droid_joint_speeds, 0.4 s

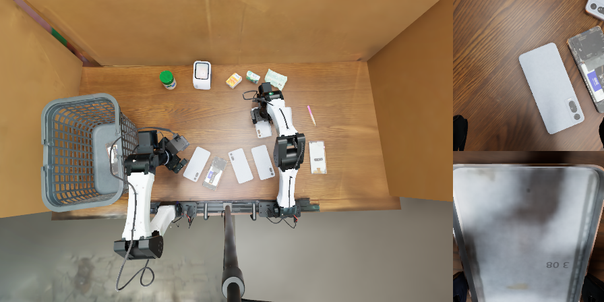R joints 9 141 115 -69 -1 -3, 457 -180 17, -4 0 -100, 19 -98 -1, 81. L joints 4 73 64 -67 21 47, 254 204 194, 25 -34 -91, -75 -66 4, 95. Camera 141 1 1019, 15 0 -99, 0 -100 0

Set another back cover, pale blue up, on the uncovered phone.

[0.05, -0.63, -0.72, 0.46, -0.08, -0.29, 0.19, 0.03, -0.06, -0.09, 0.07, 0.29, -0.42, 0.00]
